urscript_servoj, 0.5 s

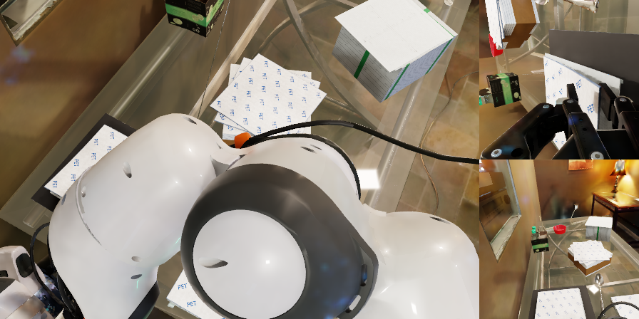R joints 15 56 57 -119 -98 76 67, 384 374 64, 74 -48 -48, -41 25 -88, 28. Camera 151 201 801, 45 -6 -89, -3 -100 6
servoj([0.2651, 0.9773, 0.9924, -2.0745, -1.7067, 1.3221, 1.1638])
rq_move(176)

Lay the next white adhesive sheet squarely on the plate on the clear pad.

servoj([0.1046, 0.9333, 1.0833, -2.1614, -1.6910, 1.4614, 1.1201])
rq_move(60)
